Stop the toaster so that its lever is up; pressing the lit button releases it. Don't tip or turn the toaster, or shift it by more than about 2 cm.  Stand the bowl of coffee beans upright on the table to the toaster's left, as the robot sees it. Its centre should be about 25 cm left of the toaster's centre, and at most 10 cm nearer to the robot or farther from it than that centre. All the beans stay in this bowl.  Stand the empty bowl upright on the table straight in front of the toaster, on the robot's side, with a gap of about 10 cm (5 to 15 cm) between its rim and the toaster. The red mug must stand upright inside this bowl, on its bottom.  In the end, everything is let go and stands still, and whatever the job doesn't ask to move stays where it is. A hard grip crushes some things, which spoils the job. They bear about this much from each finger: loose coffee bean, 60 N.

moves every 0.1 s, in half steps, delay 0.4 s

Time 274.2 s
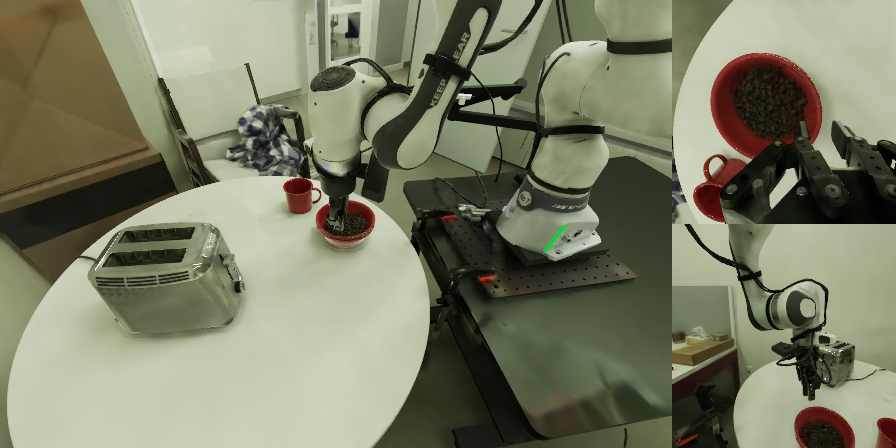C541 R504619385505599512476513404029e576465378

R491550496
R489538501
R487532505
R485528506
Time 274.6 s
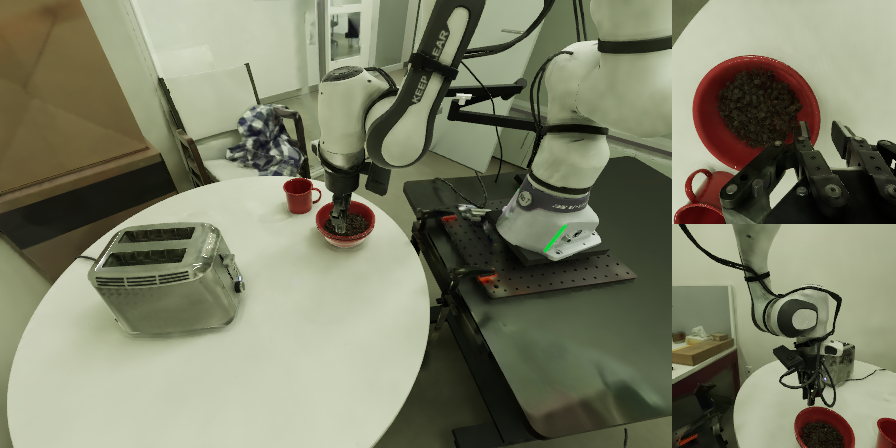C541 R505622386502600501477502403029e574466382

R484530504
R482532505
R482534505
R482530505
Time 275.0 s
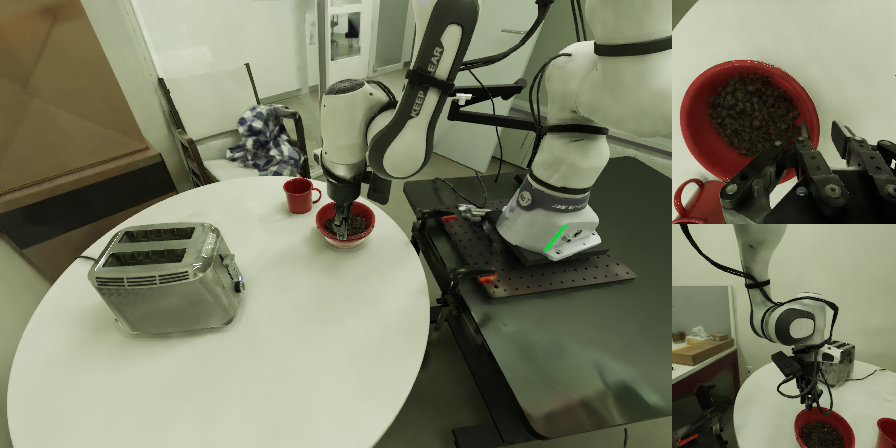C541 R505626385502600501477501403029e571468382

R482524505
R480518506
R480514506
R480512506
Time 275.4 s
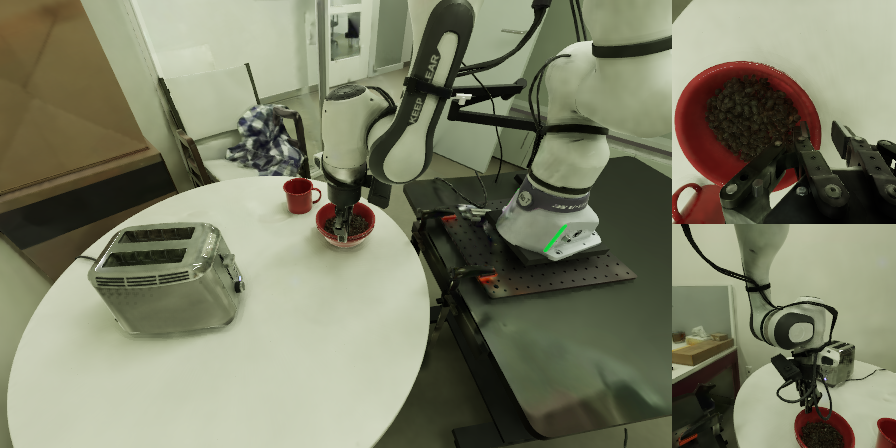C541 R506629385502600501477501403029e569470382

R484512504
R490510503
R496508500
hold
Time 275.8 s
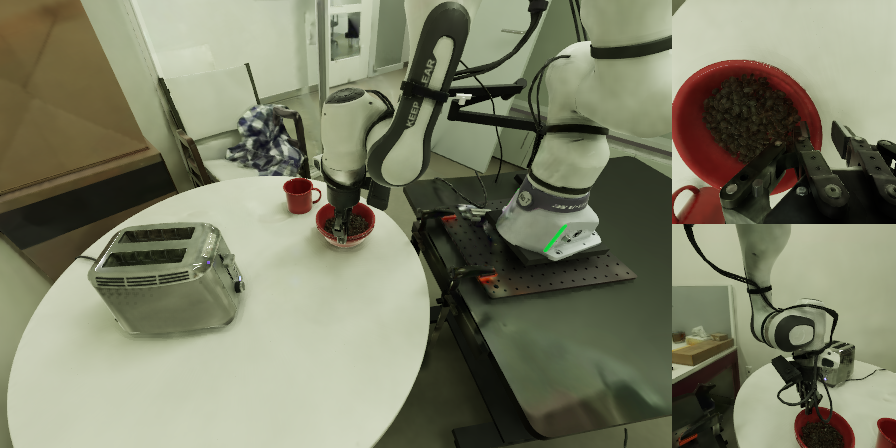C541 R505630385502600500477501403029e567471382

hold
hold
R502496499
R502496499
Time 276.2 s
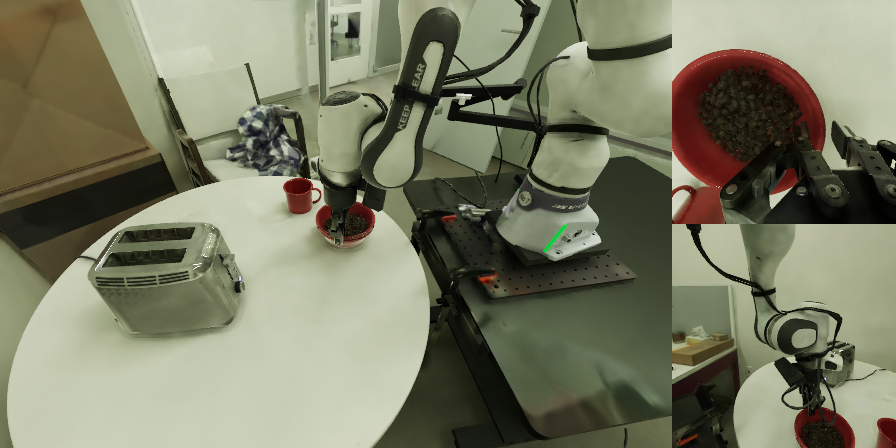C541 R503632386501600500477500403029e566472383

R502496499
R502496499
R502496499
R502496499
R502496499
R503494501
R503492501
R503492501
R503492501
R505494502
R505496502
R507496501
R507498501
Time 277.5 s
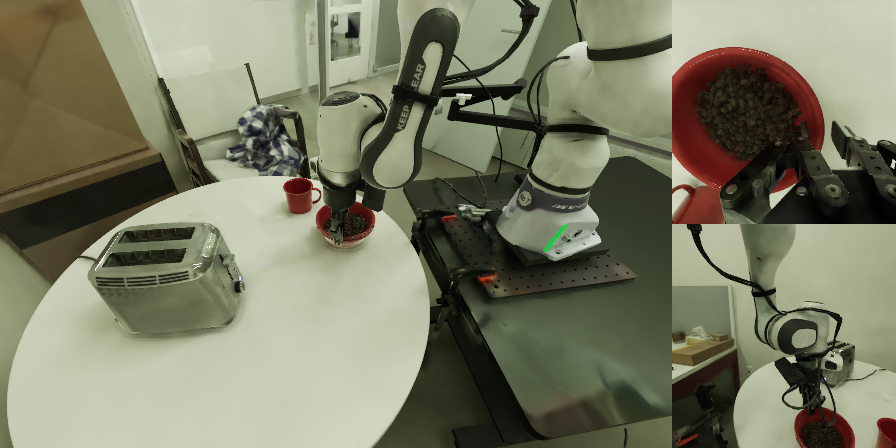C541 R503632385501600499477500403029e565472383

R507498501
R507498501
R505498502
R503498501
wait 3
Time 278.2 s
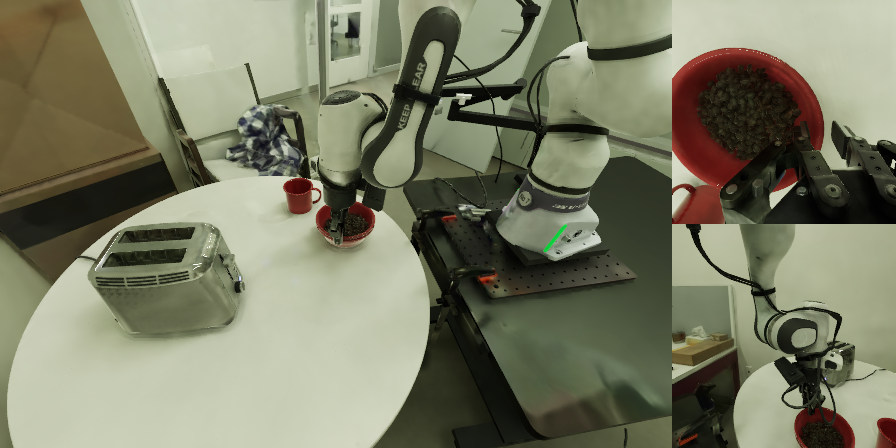C541 R503631385501600499477500403029e566472383

hold
R503500501502500499471
R503500501502500499471
R501500502500500500474
R500500500500500500484
R500500500500500500490
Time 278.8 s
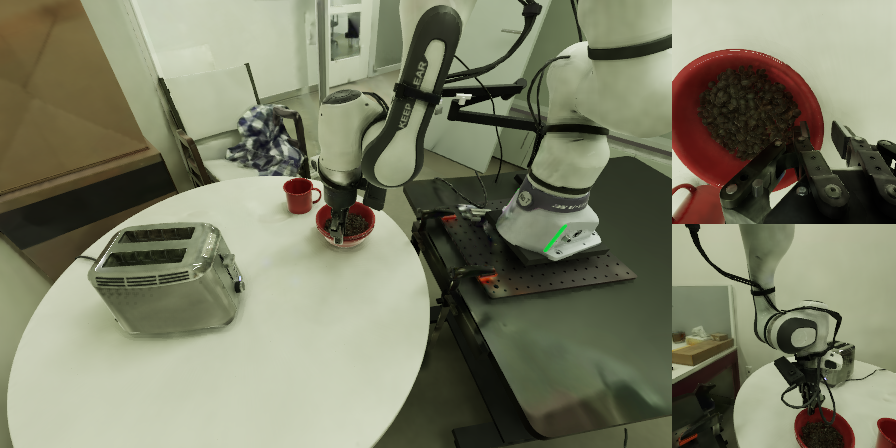C541 R503631385501600499477500403028e566472383

R500500500500500500490
R500500500500500500490
hold
hold
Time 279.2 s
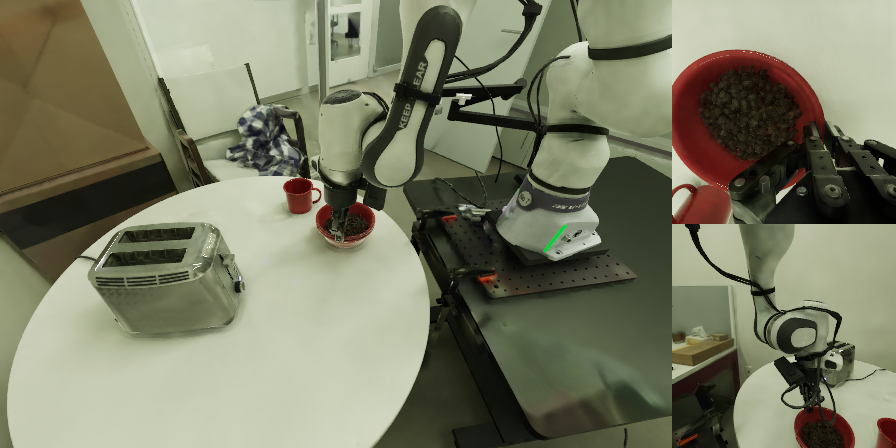C541 R503631386501600500477500403010e566471383

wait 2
R500490500
R500480500
R500470500
R500464500
R501466502512500496490
R501472502522500495490
R500478500533500494491
R498482496537502492491
R493484499541502492492
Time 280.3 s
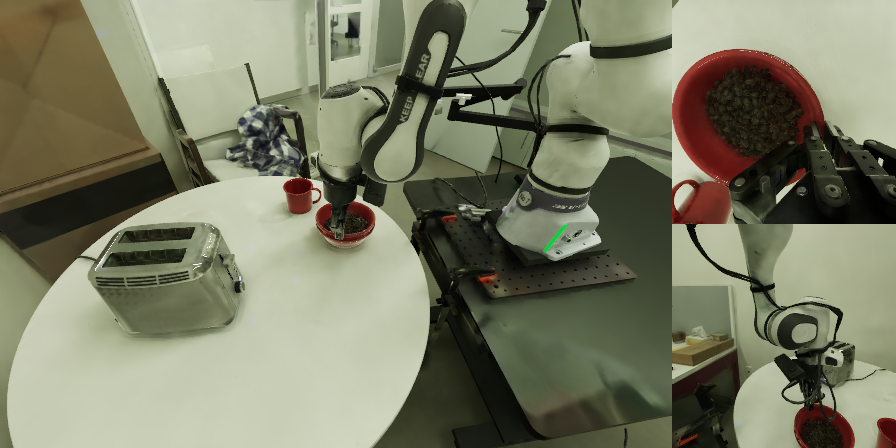C541 R503628386501600500477500403009e568470382

R488484504541502492492
R486486507542502494493
R481488507544502493493
R480484508544502493493
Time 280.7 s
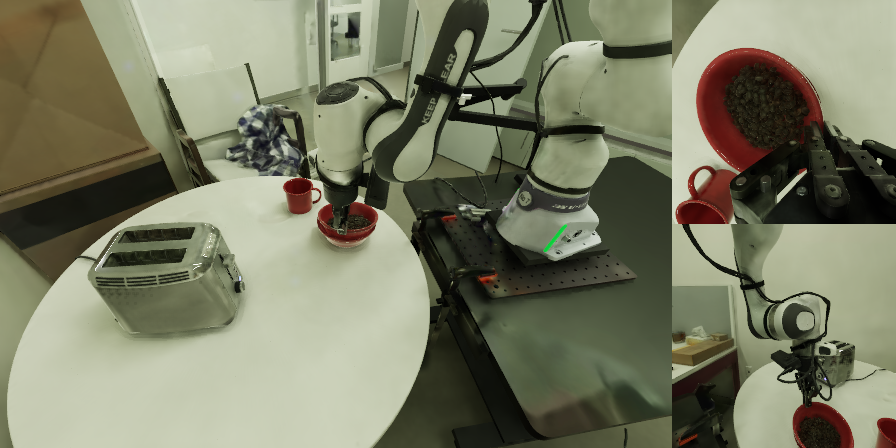C541 R505625386506599515479516403007e571468376

R477478508545500495494
R474470507545500495494
R474464507545498495494
R474458507546498494495
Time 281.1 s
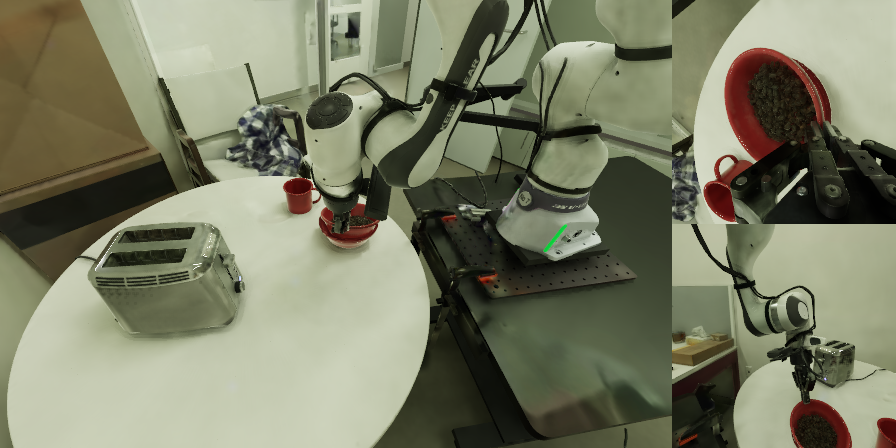C541 R507621386511593534480536409006e573468369

R474456507546498494495
R473472505534498496495
R472488503521498501495
R473502505513498502495
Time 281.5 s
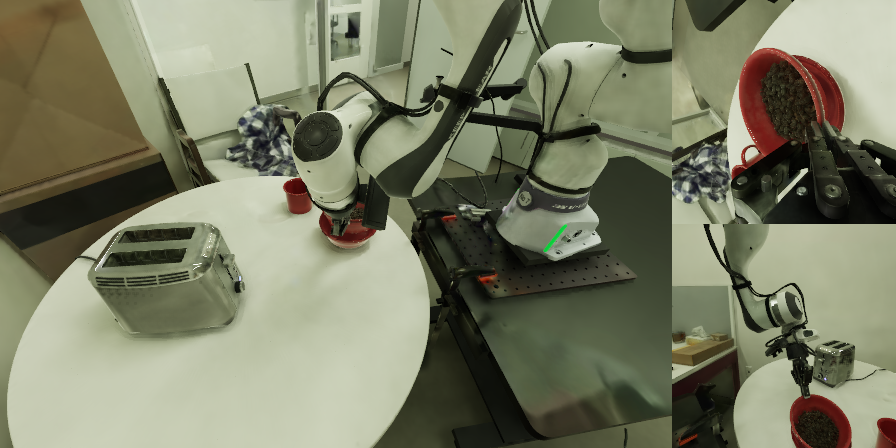C541 R507615387515584552482555418005e573469363

R477506508508498503495
R479506504508498503495
R480506501507498501495
R483506498505498502495
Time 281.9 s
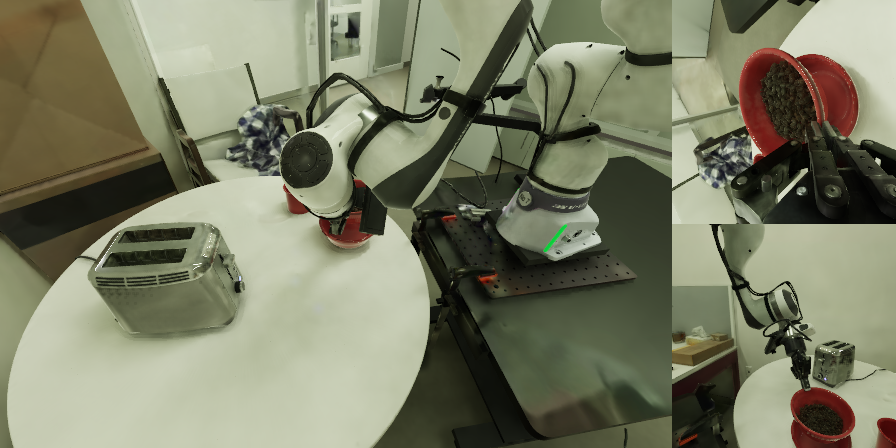C541 R506610387518575563484566426005e573470359

R487506498
R493504499
hold
hold
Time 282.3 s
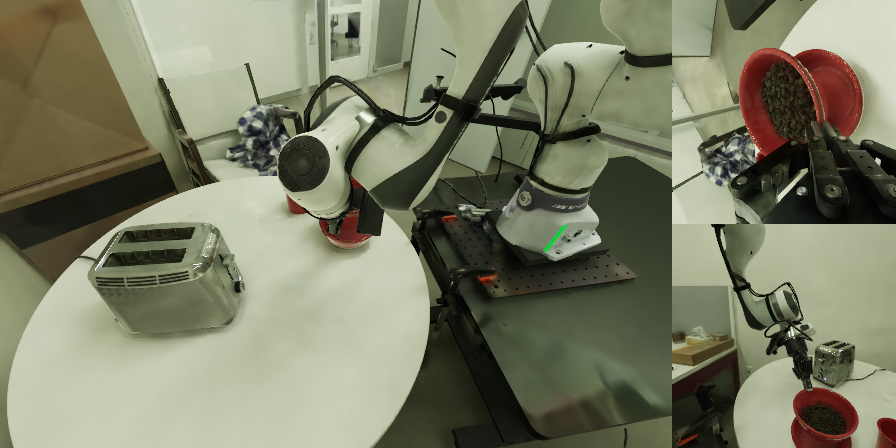C541 R505610388517574565484567428005e572471358

R503496501
R504496500
R504496498
R502496499
